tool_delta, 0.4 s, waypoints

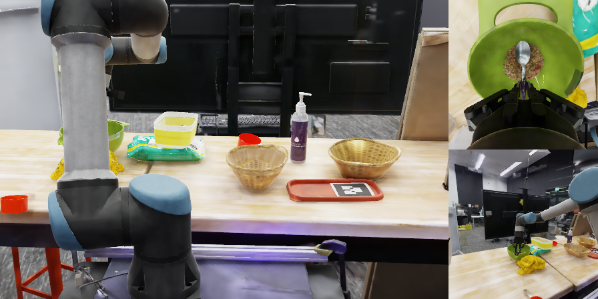R -412 491 1441, -21 93 -29, 81 0 -59, 15. Camera 563, 0 35 94, 100 0 0

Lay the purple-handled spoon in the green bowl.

R500502503500500500517
